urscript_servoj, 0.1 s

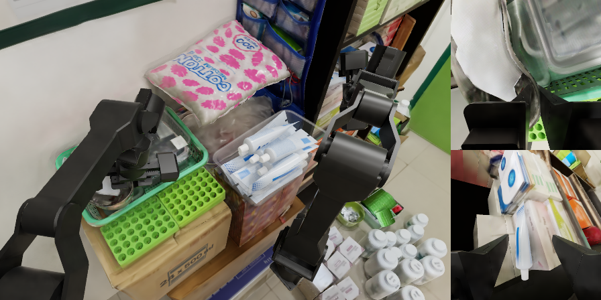R joints -68 92 58 -2 -18 65, 219 -628 136, 57 -59 -56, -53 25 -81, 60. L joints -47 124 111 -74 -19 -25, 334 -49 93, 28 18 -95, -33 -91 -26, 5. Camera -60 -5 657, 48 -38 -79, -62 -78 0
servoj([-1.1839, 1.5989, 1.0047, -0.0389, -0.3107, 1.1325]) # right
rq_move(77) # right
servoj([-0.8205, 2.1594, 1.9449, -1.2954, -0.3252, -0.4342]) # left
rq_move(241) # left

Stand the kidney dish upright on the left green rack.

servoj([-1.1885, 1.5753, 1.0015, -0.0652, -0.2924, 1.1423]) # right
servoj([-0.8245, 2.1483, 1.9633, -1.3171, -0.3289, -0.4404]) # left
rq_move(255) # left
